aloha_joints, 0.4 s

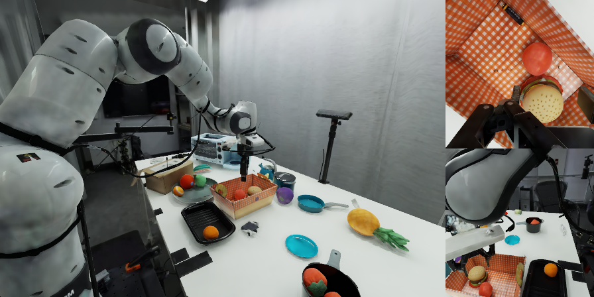R joints 24 33 -11 -98 11 131 58, 655 169 131, 0 4 -100, 76 65 2, 67. Camera 107 -411 486, 57 78 -26, 80 -60 -3
[0.411, 0.583, -0.194, -1.704, 0.185, 2.286, 1.012, 0.76]

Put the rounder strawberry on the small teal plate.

[0.488, 0.546, -0.248, -1.772, 0.205, 2.324, 1.304, 0.76]
